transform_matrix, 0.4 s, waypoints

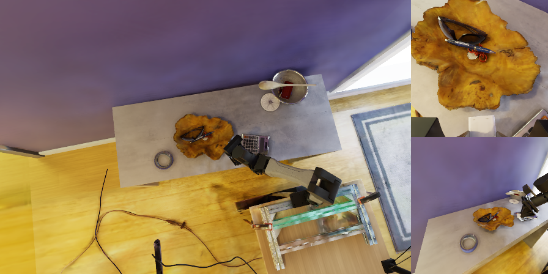R 319 -288 100, 36 -53 -77, -85 -53 -2, 33. Camera 491 -169 1360, -4 -18 -98, -97 24 0
matrix: 0.399 -0.845 0.356 0.319 -0.657 -0.534 -0.531 -0.288 0.639 -0.022 -0.769 0.100; gripper: 0.033

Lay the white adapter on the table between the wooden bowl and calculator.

matrix: 0.440 -0.821 0.365 0.298 -0.626 -0.571 -0.531 -0.286 0.645 0.006 -0.765 0.054; gripper: 0.023
